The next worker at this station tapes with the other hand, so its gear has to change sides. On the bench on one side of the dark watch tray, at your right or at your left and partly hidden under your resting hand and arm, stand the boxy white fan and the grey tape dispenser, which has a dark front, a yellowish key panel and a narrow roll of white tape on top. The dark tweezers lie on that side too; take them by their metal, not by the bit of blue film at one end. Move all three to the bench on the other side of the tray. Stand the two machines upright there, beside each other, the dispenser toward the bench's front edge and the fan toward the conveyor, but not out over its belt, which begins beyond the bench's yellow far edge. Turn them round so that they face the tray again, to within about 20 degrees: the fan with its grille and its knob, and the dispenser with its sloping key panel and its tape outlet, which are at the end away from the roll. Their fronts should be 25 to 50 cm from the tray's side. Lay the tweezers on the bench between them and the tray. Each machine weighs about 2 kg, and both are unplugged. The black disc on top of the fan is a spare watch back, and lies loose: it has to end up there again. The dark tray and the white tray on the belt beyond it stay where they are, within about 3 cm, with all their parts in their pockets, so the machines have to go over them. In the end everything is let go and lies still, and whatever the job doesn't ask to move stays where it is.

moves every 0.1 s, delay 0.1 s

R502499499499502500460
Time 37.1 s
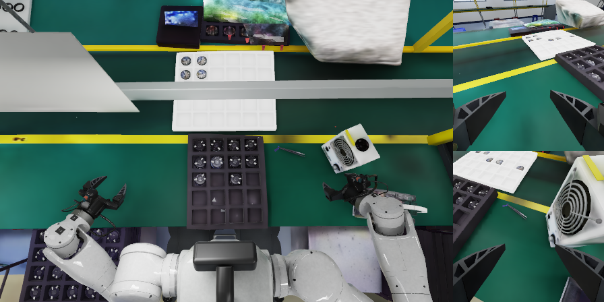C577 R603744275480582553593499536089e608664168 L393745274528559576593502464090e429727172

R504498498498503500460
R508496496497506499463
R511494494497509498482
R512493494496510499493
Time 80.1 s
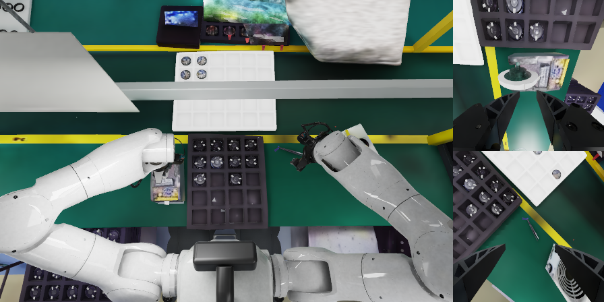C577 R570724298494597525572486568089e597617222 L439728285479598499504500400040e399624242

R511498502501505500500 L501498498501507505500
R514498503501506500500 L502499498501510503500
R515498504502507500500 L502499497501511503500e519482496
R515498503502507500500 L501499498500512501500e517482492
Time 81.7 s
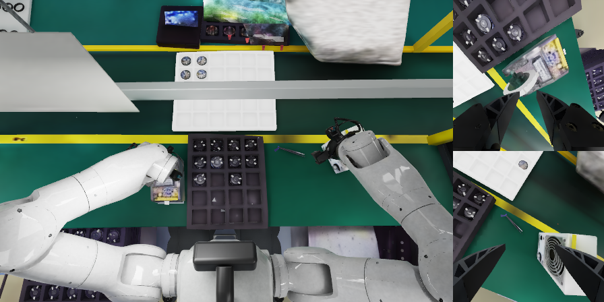C577 R590723302501595531586484548089e599617218 L439729284482598510451500413040e405615235

R513499503 L500500499499510498500
R516498503501502500500 L499500499499511498500
R512498503 L499500499499508499500
R511498503502502500500 L499500499499508499500
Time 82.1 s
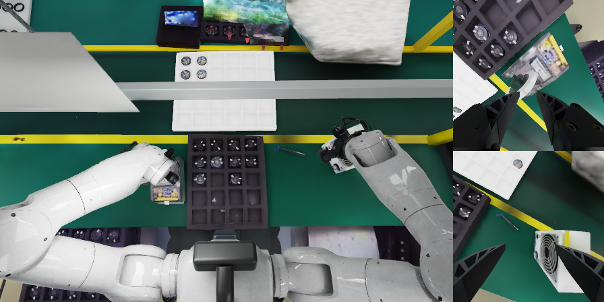C577 R595723302501595532588484546089e600618217 L439730283486598511439500421040e403616233

R513499502 L499501499499511498500
R515499502502502500500 L499501499499511498500
R511499503 L499500500499508499500
R511499503 L500500500499508499500
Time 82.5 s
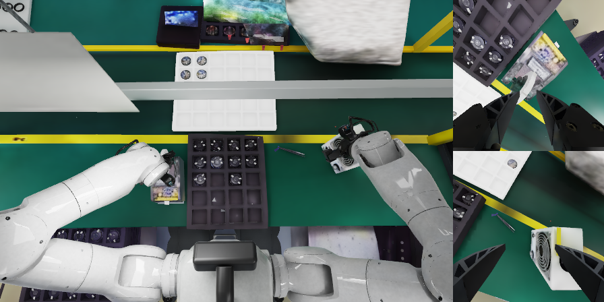C577 R600723303502594534589483543089e601619216 L439730283490599510429500430040e401616232

R513499503 L499500500499510499500
R516499502501501500500 L499500501499511498500e490508495
R512500501 L499500501499508499500e491507496
R511500502502501501500 L499500501499508499500
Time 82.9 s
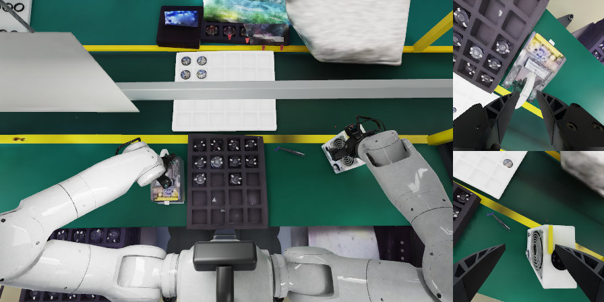C577 R605723304502594534589483542089e601620216 L438731283493599509419500442040e399618230

R513499503 L499500500499510499500
R516499502 L499501500499511499500
R512498502 L500500501499508499500
R511499502501500500500 L500500501499508499500
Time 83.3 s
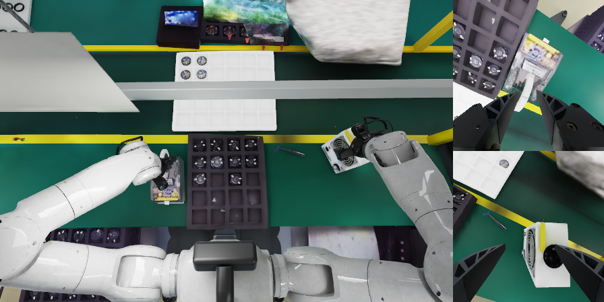C577 R610722305501593536589483542089e602620216 L438731282495600508412500453040e397620230

R512500502 L499500501499509499500
R514500501501500500500 L499501501498509499500
R512500502 L499501501499508499500
R511500501 L500501501499508499500e494507500
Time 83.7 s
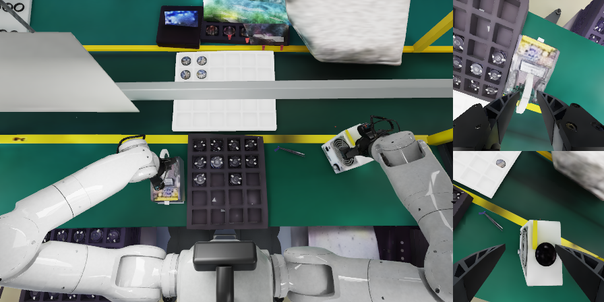C577 R614722305501593537589482542089e603621216 L438732282498600506406500465040e396621230

R510500501501500500500 L500501500499507499500
R509500501 L500500501499507500500
R508500501 L500500500499506500500
R508500502501501500500 L500500501499505499500
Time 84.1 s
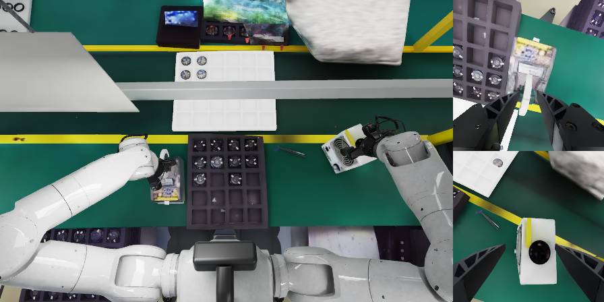C577 R618722306501593538589482542089e604622216 L438732282499600504403500475040e394622230

R507501501 L500500501499505499500
R505500501 L500500501500504500500
R505500501 L500501501500504500500
R505500501 L501500501500504500500
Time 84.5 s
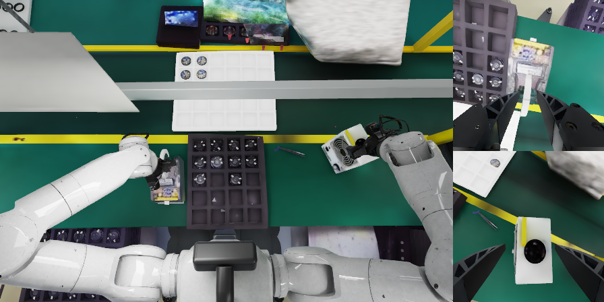C577 R620722306501592538589482541089e604622216 L438732282499600503402500481040e394623230

R505500501501500500500 L501500501500503500500
R504500501 L501500501500503500500
R504500500 L500500501500503500500
R504499501 L500500501500503499500
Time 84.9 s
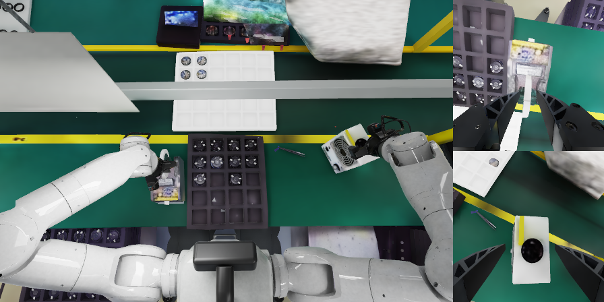C577 R622723306501592539589481541089e604623216 L438733282499600502401500485040e394623230

R504499501 L501500501500503499500
R503499501
R503500501 L500500501500502500500
R503500501 L500499501500503500500
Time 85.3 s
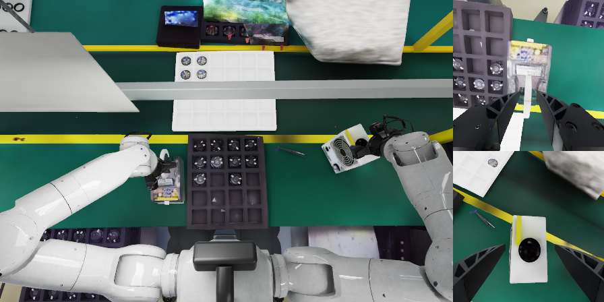C577 R623722307502592539589481541089e604623216 L438733281500600501401500488040e393624230

R504500501 L500499501500503500500
R504500501 L500500501499503500500
R503500500e503504497 L500500500499503500500
R503500500501500500500e503504497 L500500500500503500500
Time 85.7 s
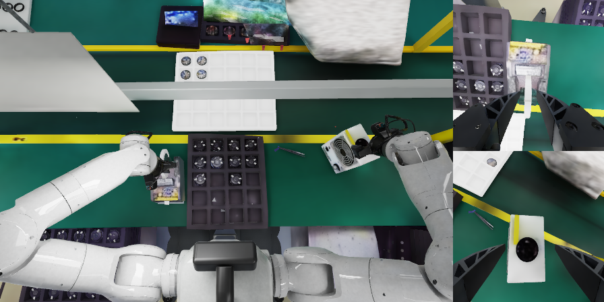C577 R625722307502592539589481541089e605623216 L438733282500600500400500492040e393624231

R502499501
R502499501
hold
hold
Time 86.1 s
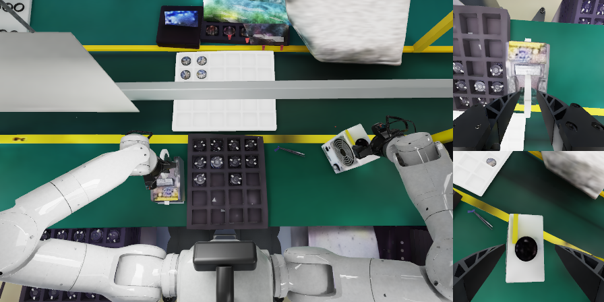C577 R625722307502592539589481541089e605624216 L438733282500600500400500493040e393624231

hold
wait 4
R497499495 L500504499500501500500
R495499489 L500508499
R493499486501500501500 L500510497499501500500
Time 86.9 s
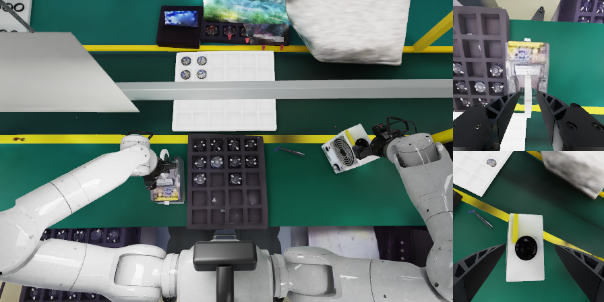C577 R625722306501592540589481540089e605624215 L438733282500600501400500495040e393625231

R496499491 L500507497
R498505498 L500507497
R498511504 L500509498499501500500
R496515504 L500511497
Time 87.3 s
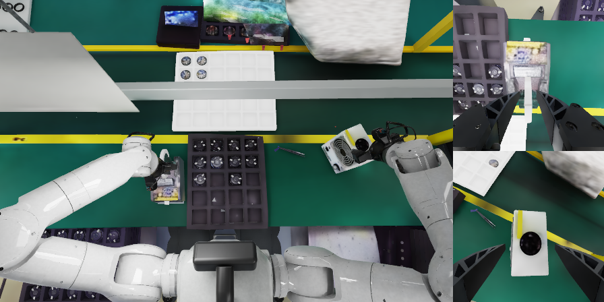C577 R624724304501591541590481540089e605624212 L438736281500600500400500496040e393626233

R496515504 L500511497499501500500
R498513504 L500509498
R498511504 L500508498
R503507505 L500508498
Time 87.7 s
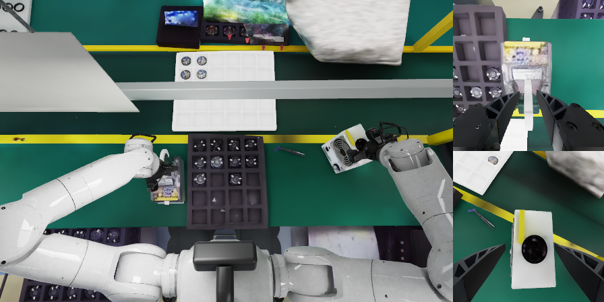C577 R623728305501591541590481540089e607626215 L438739281500600500400500497040e392627234

R507504504 L500508498
R506502503499500502500 L500506499
R505502502498501503500 L500504499
R504502502497501504500 L499503500
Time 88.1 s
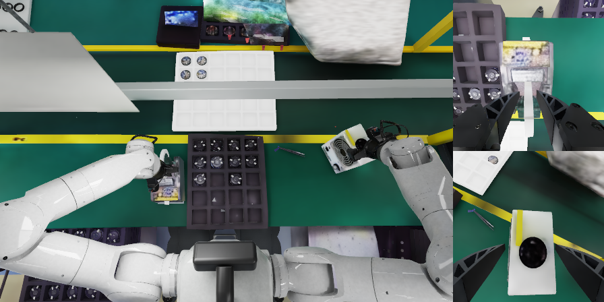C577 R623730306498592540590485541090e608628217 L438742280500600500400500498040e392628235

R504503503497501505500 L499504500
R504504503498500506500 L499504500
R504504503498500506500 L499504500
R502506503498501505500 L499506500
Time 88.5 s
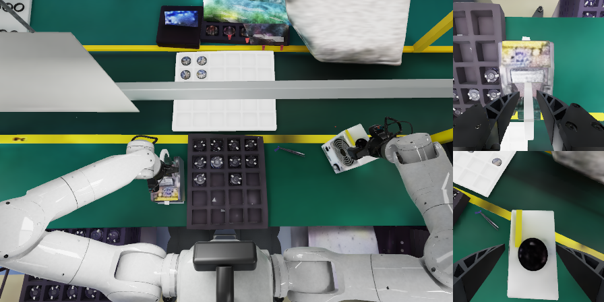C577 R623731307489593536591495541090e610631220 L438743280500600499400500498040e392629236

R499508503498501505500 L500507500
R499511504 L500509500
R499514505 L499510501
R498515505 L498511500
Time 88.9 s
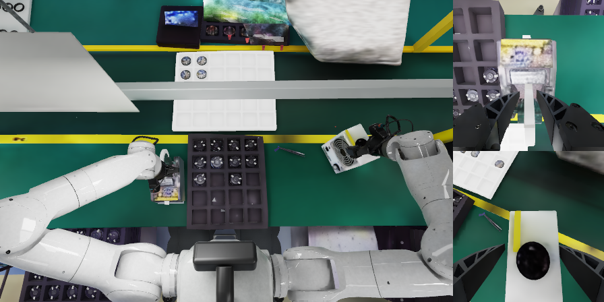C577 R623734308484593534591501541090e611634222 L438745280501600500400501498040e392630237

R498514504 L499510500e497508505
R498513503 L499509499
R498512503 L499509499
R498510503 L499508500
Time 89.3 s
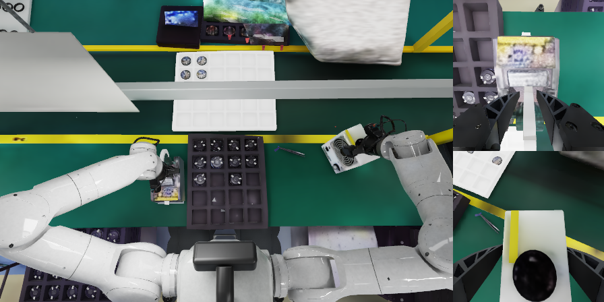C577 R622740310484593534591501541090e612638224 L438749280501600500400500498040e392632239

R499506502499500499460 L499505500500500500460
R500503500500500499460 L499502500500500501460
R501501500500500500460e502503498 L499501500500500501474
R501501500500500500460 L500501499500500500487
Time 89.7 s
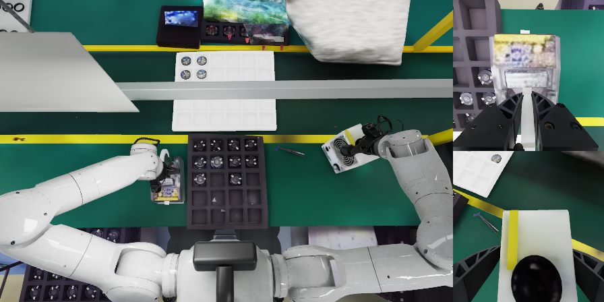C577 R621741310484593533591501541088e612639225 L438750280500600500400500498015e392633240

R501501500500500499460 L500501499500500500487
L499501499500500500487
R501500500 L499498499
R501499500 L500494499
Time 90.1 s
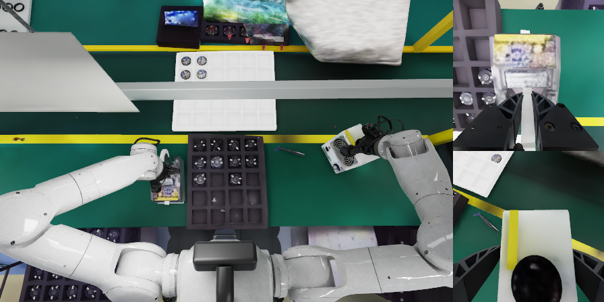C577 R621741310484593533591501541088e613639225 L438750280500600500400500498015e392633240

R501498500 L500492499
R501497500 L499491501
R501497500 L499491504
R501496500 L500491505
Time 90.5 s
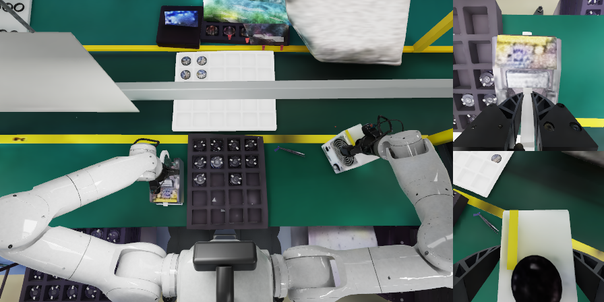C577 R621741310485593533591500541088e613639225 L438748279500600499400500498014e391632239

R501496501 L500492504
R501495501 L500492504
R501495501 L500492504
R500494501 L500493504
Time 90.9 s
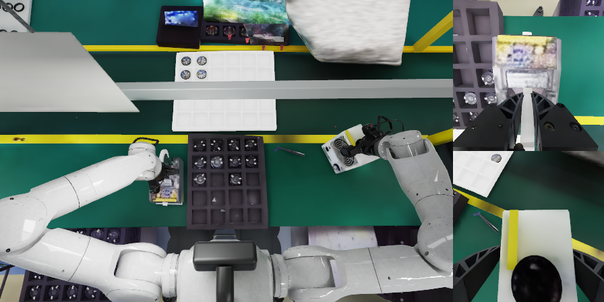C577 R621741310485593533591500541088e613639225 L438746279500600499400500498014e391631237

R500494502 L500494504
R500494503 L500494503
R500493504 L500494503
R500492504 L500494504
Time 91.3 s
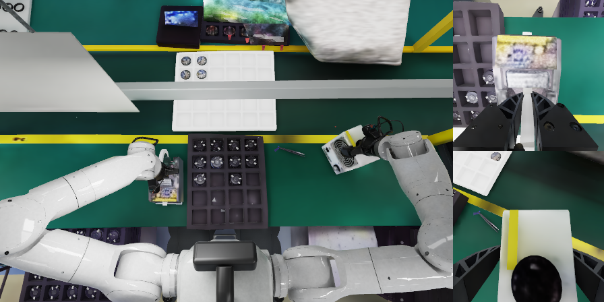C577 R621741309485593532591501540088e613639225 L438745279500600499400500498014e391631236

R500492504 L500494504
R500492505 L500493504
R500492506 L499493504
R500491506 L500494504
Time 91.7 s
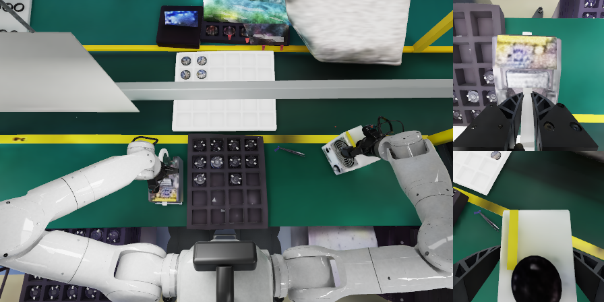C577 R622741308485594532591501540088e613639225 L438743279500600499400500498014e391630236

R500491506 L500494503
R500491507 L500494503
R500491507 L499495504
R500491507 L499496504
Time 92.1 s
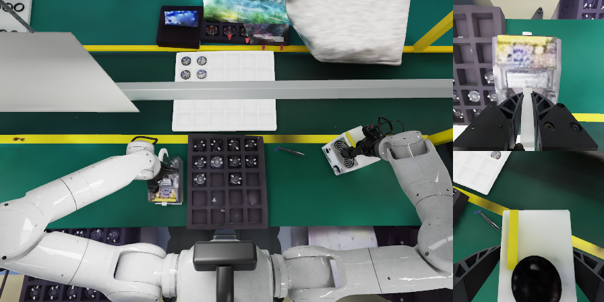C577 R622741308485594531591501540088e613638224 L438742279500600499400500498014e391630235

R500492506 L500497504
R500495504 L500497504
R500497503 L500497504
R500499502 L500497504
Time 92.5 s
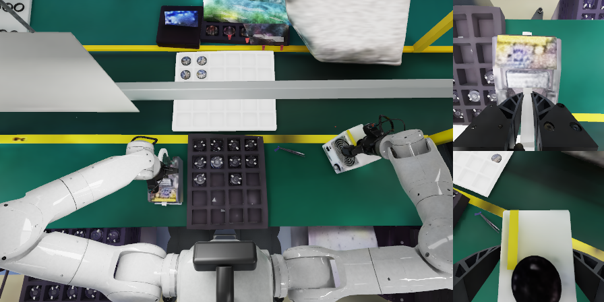C577 R621739309485593532591500541088e612638224 L438742279500600499400500498014e391630235

L500498503
L500499502
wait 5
R498497499
R496493499500499500490
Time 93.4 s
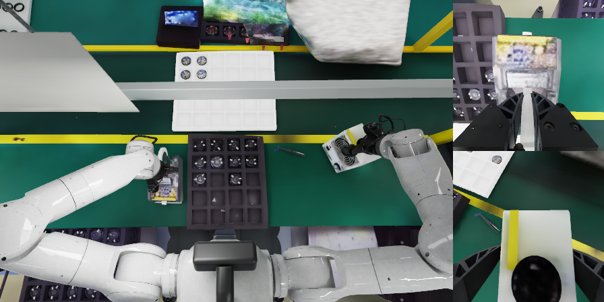C577 R621739310485593533591500541088e612638224 L438742280500600500400500498014e391629235

R493489499
R490488499500498501490
R489488498
R489488497500498500490
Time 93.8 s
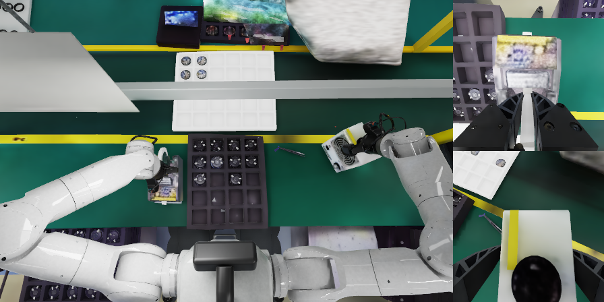C577 R619735310484593533591500542088e611635223 L438742280500600500400500498014e391629235

R493492498
R492493498500498500490
R489493498499498500490
R486491498499497500490
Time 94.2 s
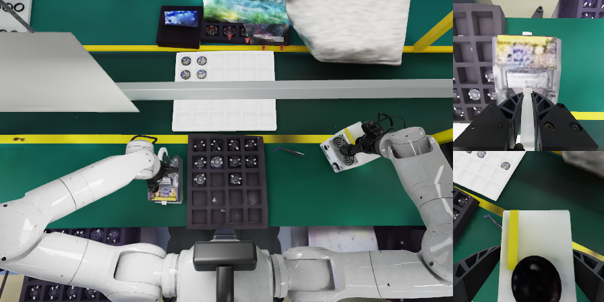C577 R616732309484593533590500544088e610633222 L438742280500600500400500498014e391629235

R485491498500497500490
R487492499
R487495498500498501490
R487496497499497500490
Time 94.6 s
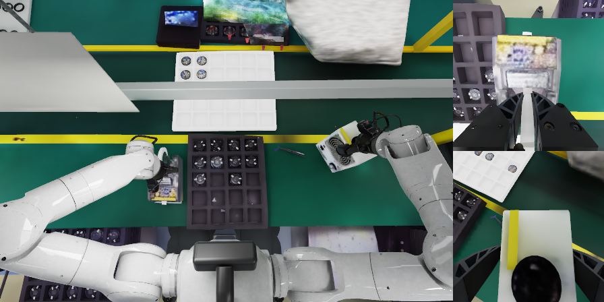C577 R611729309483593532588500547088e609630221 L438742280500600500400500498014e391629235

R485495498500496500490
R484495499500496500490
R483495499500497500490
R485495499500497500490
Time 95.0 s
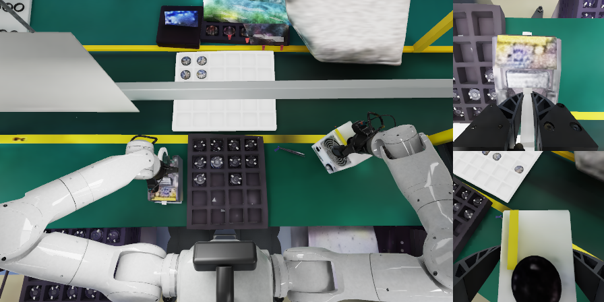C577 R606728308481593531586500551088e608629220 L438742280500600500400500498014e391629235

R485496498500497501490
R484496499500497500490
R483496499500497500490
R483496499500496500490
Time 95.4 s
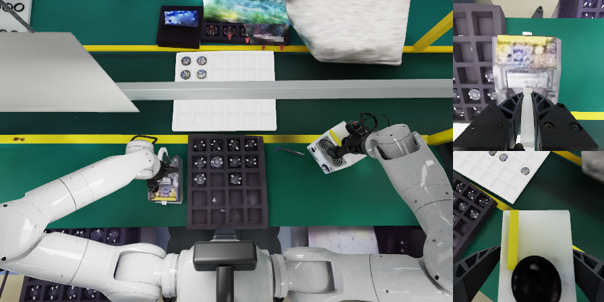C577 R599726307480593530584500555088e607627220 L438742280500600500400500498014e391629235

R483497498500496501490
R484497498500497500490
R484497498500497500490
R484496499500497500490
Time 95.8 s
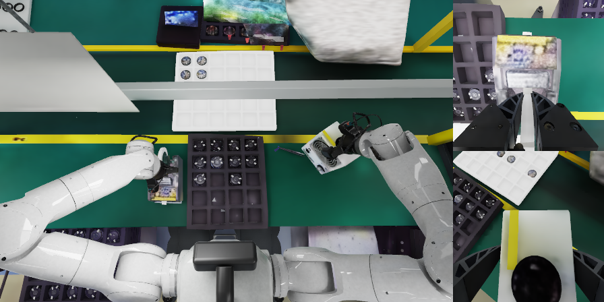C577 R594725306479593529581500558088e607626220 L438742280500600500400500498014e391629235

R484497498500497501490
R484498498500497500490
R483498498500496500490
R482497498500496500490
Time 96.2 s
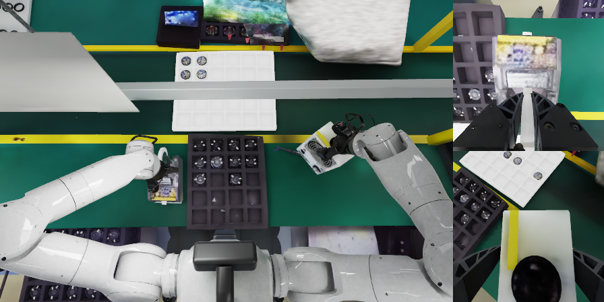C577 R589724306478593528579500561088e606625220 L438742280500600500400500498014e391629235

R483498497500497501490
R483499496500497501490
R484499497500497500490
R484498498500497500490
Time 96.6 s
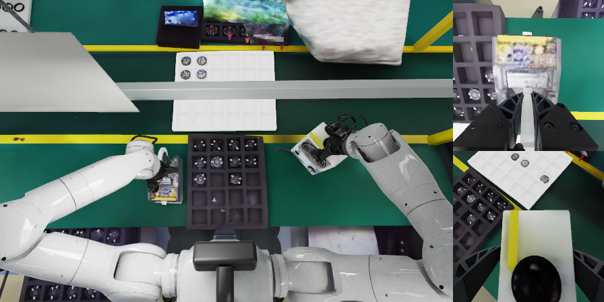C577 R583724305476593527576500565088e605625220 L438742280500600500400500498014e391629235

R484498498500496500490
R483500496499496500490
R483501495499497500490
R483500496499497501490e502503500
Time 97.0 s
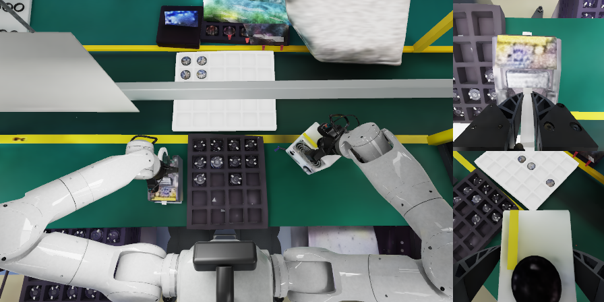C577 R577723304475593527573500568088e605624220 L438742280500600500400500498014e391629235

R484500496500497501490
R483500497500496501490
R483500496499496500490
R483500497500497500490
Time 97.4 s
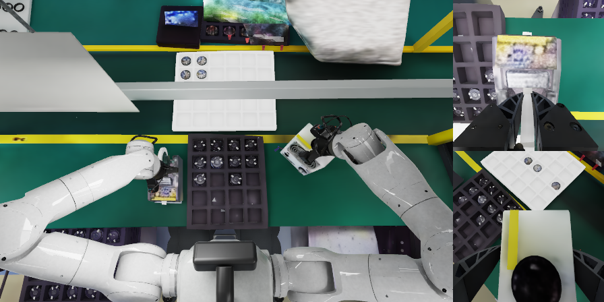C577 R571722304474593526570500571088e605624221 L438742280500600500400500498014e391629235

R484501495500497500490
R484501495499497501490
R483501495499497501490
R484501496499496500490
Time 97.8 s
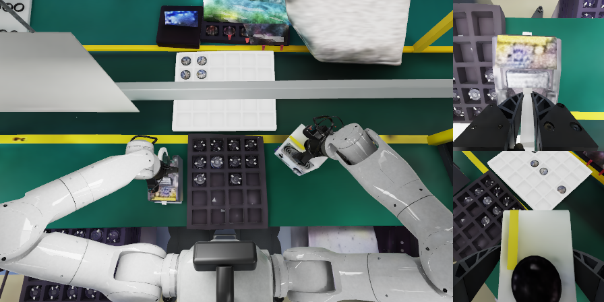C577 R565722303473593525568500574088e604624222 L438742280500600500400500498014e391629235

R484501495499496500490
R483501495499497500490
R483501495500497501490
R484501495500496501490
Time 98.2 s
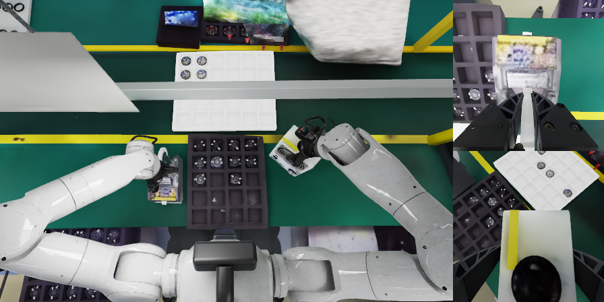C577 R558722301472593523564500577088e603623224 L438742280500600500400500498014e391629235

R484501496500497500490
R483501496499497500490
R484501495499496500490
R485502495499496501490
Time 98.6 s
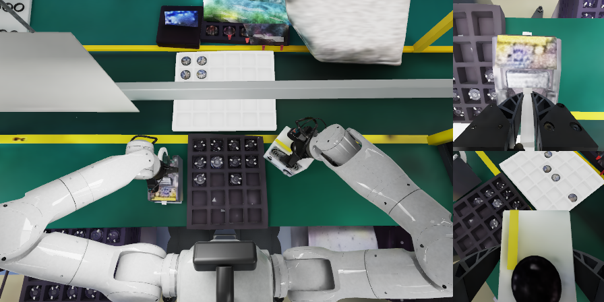C577 R553722301471593522561500579088e602622225 L438742280500600500400500498014e391629235

R484501495500497501490
R483501496500497501490
R483501495500496500490
R484501495499497500490
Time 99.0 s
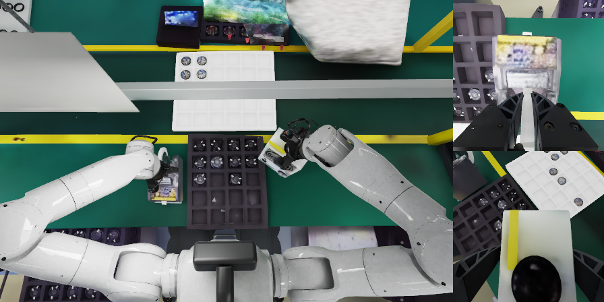C577 R548722299470593521557500582088e600621227 L438742280500600500400500498014e391629235

R484501496499497501490
R485501496500496501490
R485501496500496500490
R484501495500497500490
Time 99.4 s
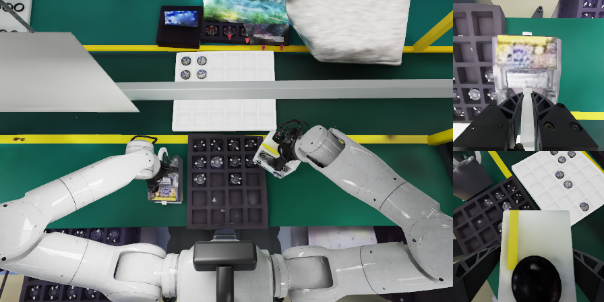C577 R542722298470593519554500584088e598621230 L438742280500600500400500498014e391629235

R483501495500497501490
R484501495499497501490
R484501496499496501490
R485500497500497500490
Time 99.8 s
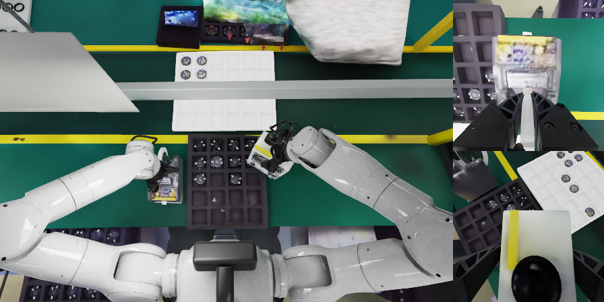C577 R536722297469593518550500586088e596619233 L438742280500600500400500498014e391629235

R485500497500497500490 L495500499500498500490
R485500496500497500490 L491500498500497500490
R485502495499497501490 L488500497500496500490
R486501496500497501490 L490499497500497500490
